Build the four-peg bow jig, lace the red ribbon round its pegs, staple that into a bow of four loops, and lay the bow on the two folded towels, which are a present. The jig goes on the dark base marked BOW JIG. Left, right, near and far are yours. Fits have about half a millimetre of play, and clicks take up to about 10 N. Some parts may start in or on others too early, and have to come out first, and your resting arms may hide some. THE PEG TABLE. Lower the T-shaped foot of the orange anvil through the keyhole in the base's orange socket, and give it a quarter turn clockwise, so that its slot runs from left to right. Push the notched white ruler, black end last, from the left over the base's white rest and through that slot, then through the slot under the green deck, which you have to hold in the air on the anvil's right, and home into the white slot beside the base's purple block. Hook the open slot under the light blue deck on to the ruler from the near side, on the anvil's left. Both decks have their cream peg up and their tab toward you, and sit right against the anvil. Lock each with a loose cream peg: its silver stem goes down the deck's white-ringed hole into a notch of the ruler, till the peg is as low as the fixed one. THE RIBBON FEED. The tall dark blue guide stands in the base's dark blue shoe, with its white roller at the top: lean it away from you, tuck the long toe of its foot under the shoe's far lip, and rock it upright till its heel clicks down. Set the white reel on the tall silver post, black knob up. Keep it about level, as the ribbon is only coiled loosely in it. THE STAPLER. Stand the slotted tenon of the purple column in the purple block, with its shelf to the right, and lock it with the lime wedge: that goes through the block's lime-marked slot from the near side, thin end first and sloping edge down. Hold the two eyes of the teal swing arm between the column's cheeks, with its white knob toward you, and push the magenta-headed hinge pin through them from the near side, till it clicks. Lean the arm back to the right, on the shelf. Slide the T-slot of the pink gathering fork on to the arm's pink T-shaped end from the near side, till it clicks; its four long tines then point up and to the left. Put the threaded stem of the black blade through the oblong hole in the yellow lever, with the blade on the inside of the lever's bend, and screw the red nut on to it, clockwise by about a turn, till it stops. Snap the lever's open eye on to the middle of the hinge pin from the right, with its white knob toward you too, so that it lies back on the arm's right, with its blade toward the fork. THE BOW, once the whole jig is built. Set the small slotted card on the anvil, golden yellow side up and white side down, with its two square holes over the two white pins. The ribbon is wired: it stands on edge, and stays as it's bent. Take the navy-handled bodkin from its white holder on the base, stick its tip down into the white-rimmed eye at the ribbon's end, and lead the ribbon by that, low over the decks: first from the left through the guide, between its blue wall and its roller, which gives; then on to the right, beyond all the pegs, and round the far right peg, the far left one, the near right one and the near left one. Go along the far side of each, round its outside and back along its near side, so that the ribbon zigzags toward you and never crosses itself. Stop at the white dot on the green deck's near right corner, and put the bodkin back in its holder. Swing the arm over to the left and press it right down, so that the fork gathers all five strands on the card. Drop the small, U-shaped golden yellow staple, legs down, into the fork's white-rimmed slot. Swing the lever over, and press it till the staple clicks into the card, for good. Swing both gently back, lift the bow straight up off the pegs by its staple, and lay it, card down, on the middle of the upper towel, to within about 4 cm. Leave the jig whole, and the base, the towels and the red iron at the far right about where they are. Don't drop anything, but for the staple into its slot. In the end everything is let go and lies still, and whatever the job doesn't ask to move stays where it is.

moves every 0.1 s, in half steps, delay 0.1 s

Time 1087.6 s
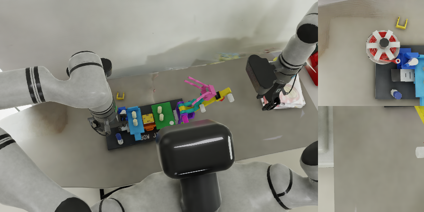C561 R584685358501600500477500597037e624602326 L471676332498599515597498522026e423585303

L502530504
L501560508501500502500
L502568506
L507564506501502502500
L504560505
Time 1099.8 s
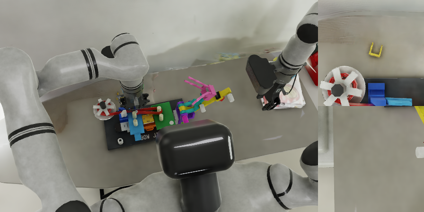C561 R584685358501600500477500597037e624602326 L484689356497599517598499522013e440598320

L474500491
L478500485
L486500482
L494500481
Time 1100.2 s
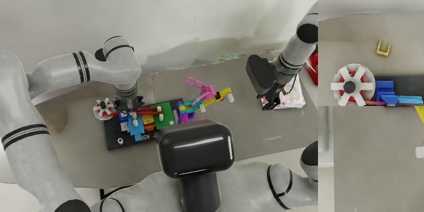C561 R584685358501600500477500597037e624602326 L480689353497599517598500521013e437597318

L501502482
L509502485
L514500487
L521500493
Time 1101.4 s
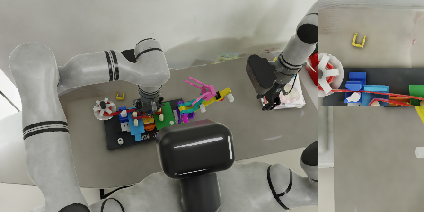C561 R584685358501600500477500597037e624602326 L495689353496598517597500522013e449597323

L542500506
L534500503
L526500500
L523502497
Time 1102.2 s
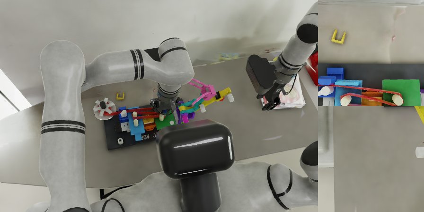C561 R584685358501600500477500597037e624602326 L507689353496598517598500522013e461598325

L504500479
L494500481
L488500483
L477500488
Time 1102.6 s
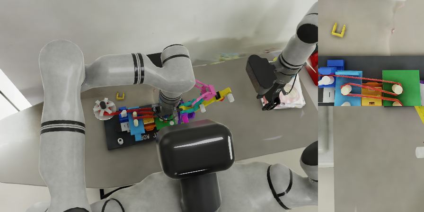C561 R584685358501600500477500597037e624602326 L508690348496598517598500521013e460598324

L470500491
L457500501
L451500508
L450500511
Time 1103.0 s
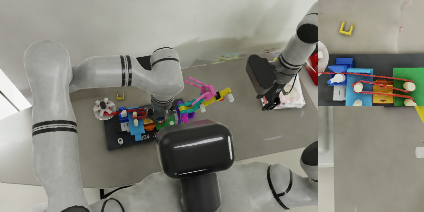C561 R584685358501600500477500597037e624602326 L502689347497599517598499521013e454597323

L456502508
L462502508
L472502506
L467502504
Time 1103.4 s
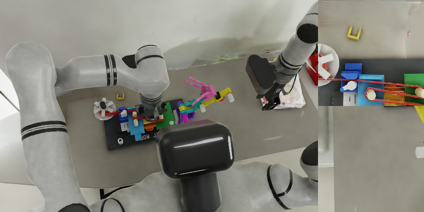C561 R584685358501600500477500597037e624602326 L497689348499599517598497521013e448597322

L460502504501498506490
L459502507501498506490
L477502503
L477502503
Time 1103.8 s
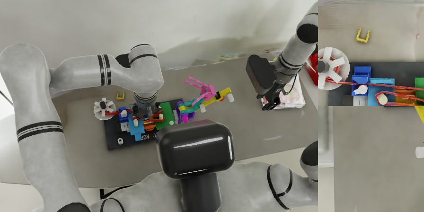C561 R584685358501600500477500597037e624602326 L492689349497598517598499521013e446597321

L478502505
L483500505
L490500502
L492502501
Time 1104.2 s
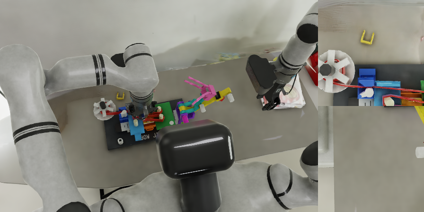C561 R584685358501600500477500597037e624602326 L490689350497598517598499521013e444597321

L493502499
L494502501
L494502501
L494502501
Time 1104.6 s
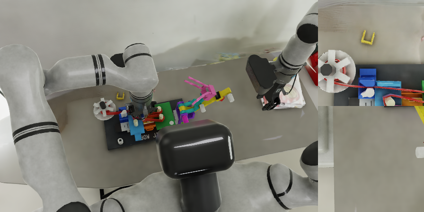C561 R584685358501600500477500597037e624602326 L490689350497598517598500521013e444597321

hold
hold
hold
L487500501
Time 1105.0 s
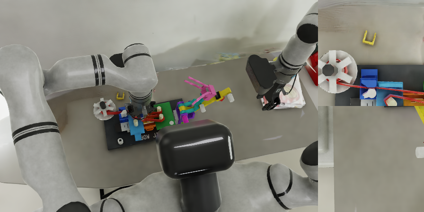C561 R584685358501600500477500597037e624602326 L489690350496598517598500521013e443597320

L472500501
L470500500
L473500499
L479498496
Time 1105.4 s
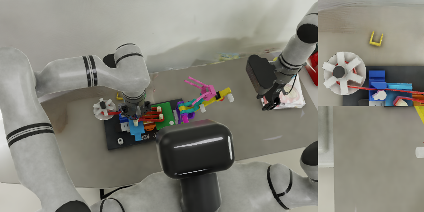C561 R584685358501600500477500597037e624602326 L485690349496598517598500522013e439597319

L480498494
L484498487
L489500485
L497500482
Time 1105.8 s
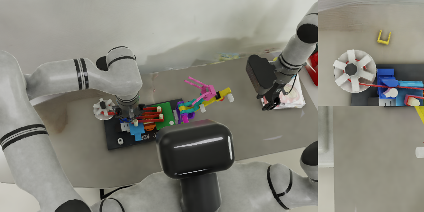C561 R584685358501600500477500597037e624602326 L481690347496598517598500521013e436596317

L502498480
L510498483
L516498487
L522498490
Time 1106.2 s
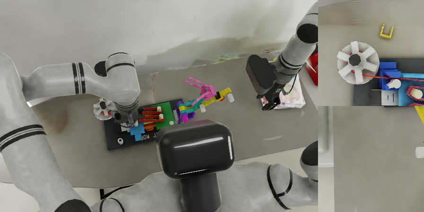C561 R584685358501600500477500597037e624602326 L481690344496598517598500522013e435595316

L527500493
L539500500
L548500505
L554500505
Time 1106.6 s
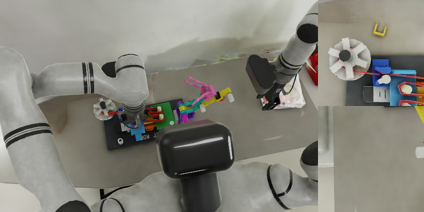C561 R584685358501600500477500597037e624602326 L486690344495598517597501522013e440596319

L556500504
L558500503
L558500503
L558500503
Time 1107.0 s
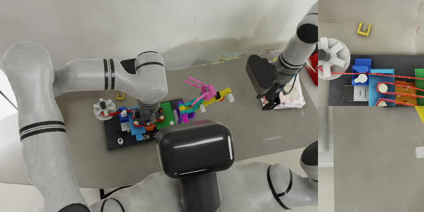C561 R584685358501600500477500597037e624602326 L494690345495598517597501522013e448596322

L558500503
L539500500
L534500498
L536498502
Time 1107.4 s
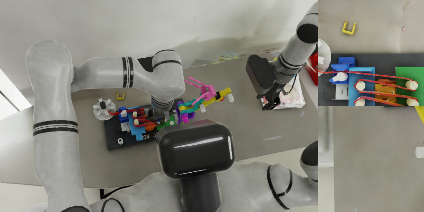C561 R584685358501600500477500597037e624602326 L503690346495598517598501522013e457597324

L538498501
L528498499
L523500499
L522500499
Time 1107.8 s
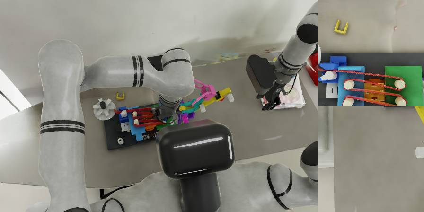C561 R584685358501600500477500597037e624602326 L508690347495598517597501522013e461597324

L523498499
L523498499
L524498500
L520500500
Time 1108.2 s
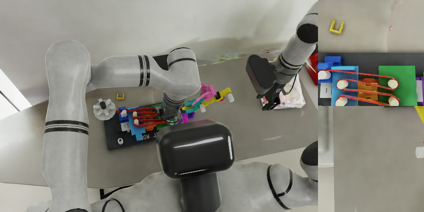C561 R584685358501600500477500597037e624602326 L510690347495598517597501522013e464598325

L514500498
L509498496
L507498497
L507498497
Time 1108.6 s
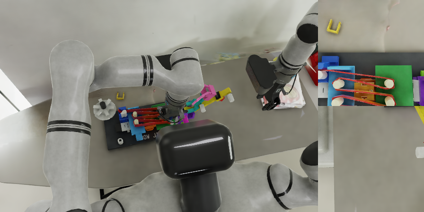C561 R584685358501600500477500597037e624602326 L512690347496598517598501522013e465598325

L506498499
L504500500
hold
hold
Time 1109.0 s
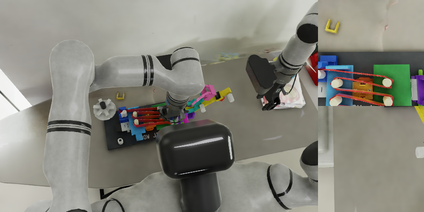C561 R584685358501600500477500597037e624602326 L512689347496598517598500522013e465598325

hold
hold
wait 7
L500488500
L500478500
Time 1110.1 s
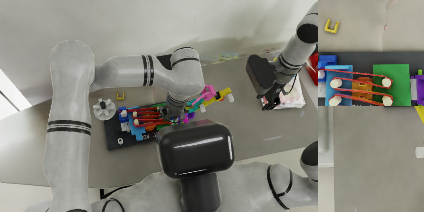C561 R584685358501600500477500597037e624602326 L513690347496598517598500522013e465598325

L500470500
L498468501
L479466496
L459466492
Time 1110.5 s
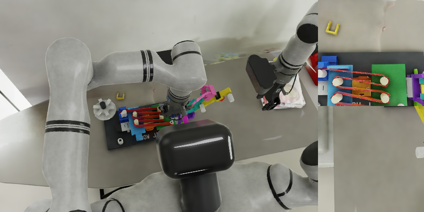C561 R584685358501600500477500597037e624602326 L513685347497599517598500521013e465595324

L438480488
L428492485
L426498484
L428498485
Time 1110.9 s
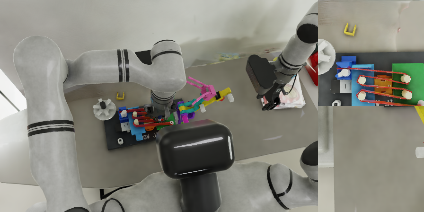C561 R584685358501600500477500597037e624602326 L501681344497598517598500520013e453592322

L426498486
L429498487
L426498486
L426498484
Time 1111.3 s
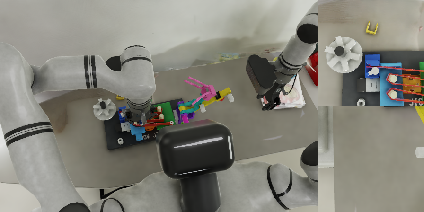C561 R584685358501600500477500597037e624602326 L488681340497599517598500521013e440591317

L426498484
L433514486
L437530486
L456526489
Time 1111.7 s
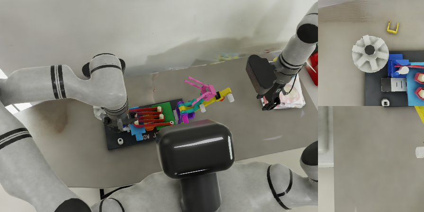C561 R584685358501600500477500597037e624602326 L475683337497598517598499521013e428591310

L478532494
L493540499
L496542495
L499524498
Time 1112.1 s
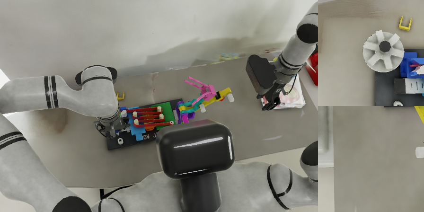C561 R584685358501600500477500597037e624602326 L471689336496598518598500522013e425594309

L498520496
L499520498
L498520496
L498518496
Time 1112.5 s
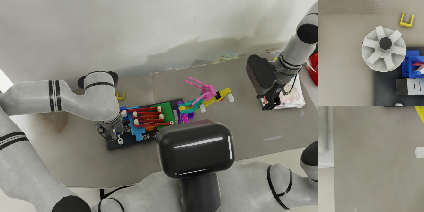C561 R584685358501600500477500597037e624602326 L471694336497598517598500521013e425598310

L497516497
L497516497
L497516497
L497514497
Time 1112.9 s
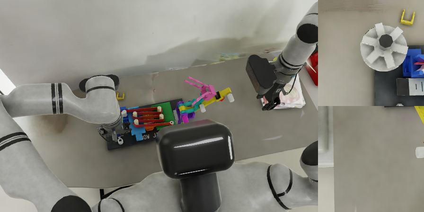C561 R584685358501600500477500597037e624602326 L471697336497598517598500521013e425600310

L497508499
hold
hold
L497502497
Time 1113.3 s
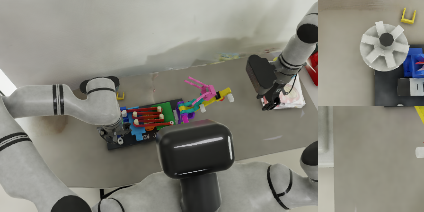C561 R584685358501600500477500597037e624602326 L471698336497598517598499521013e425601311

L497502497
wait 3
L498500501
L500506500
L500512500
L500516500
L501514502
L500512500
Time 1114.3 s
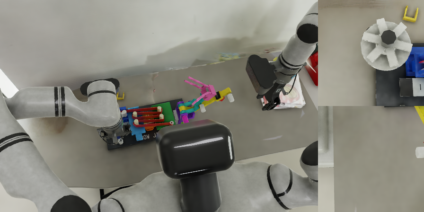C561 R584685358501600500477500597037e624602326 L470701336496598517598500521013e425602311

L500512500
L500514500
L500512500
L500506500
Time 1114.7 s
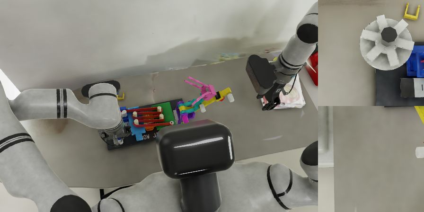C561 R584685358501600500477500597037e624602326 L471703336496598517598500521013e425604312

hold
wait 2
R495492493505488502491 L500500500500500500514
R488484488511476506491 L500500500500500500510
R491488489509480505494 L500500500500500500508
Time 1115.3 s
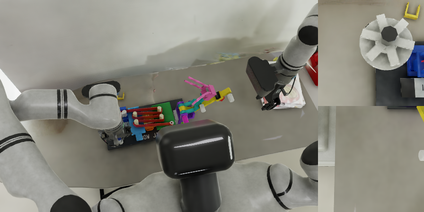C561 R583685358500600501474499596034e625601325 L471704336496598517598500521014e425605312

R496492491506486504500 L499488498
R492490492506482504500 L500476496
R492490491506480504500 L501468497
R492492492506486504500 L500476500
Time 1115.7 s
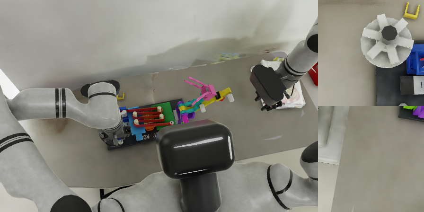C561 R581682356495600507458492590028e628599320 L471701335496599517598500521022e425603311

R494494492506486504500 L500476500
R492494491506482504500 L501472497
R491494489509482505500 L501468497
R492496492506488504500 L499476498
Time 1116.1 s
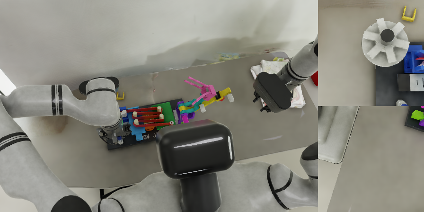C561 R579680354491599511447486584028e630597316 L471696334496599517598500522022e425600310

R491496489506482504500 L500488500
R481492486511470506500 L501496502
R481492482512468508500 L501496502
R484494483512468508500
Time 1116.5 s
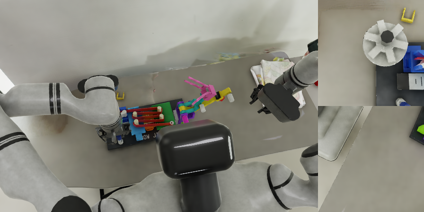C561 R576679352486598515436479574028e632597312 L471694334496598517598500522022e425598310

R481494482512468508500
R479496481512468508500
R478496484510470509500
R476498484510470509500
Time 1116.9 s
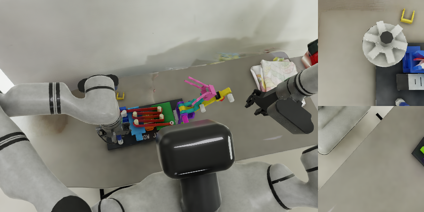C561 R571677349475595521420468550028e636598303 L471694334496598517598500521022e425598310

R483498490507482506500
R481500491507484506500
R475496493509474507500
R482498493507480506500
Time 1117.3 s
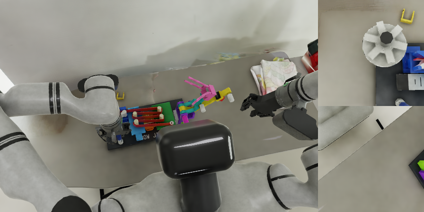C561 R567677347469592522415463536028e638602299 L471694334496598517598500521022e425598310

R479498496507484506500
R472500495509476505500
R475498498507478506500
R474498500507482506500
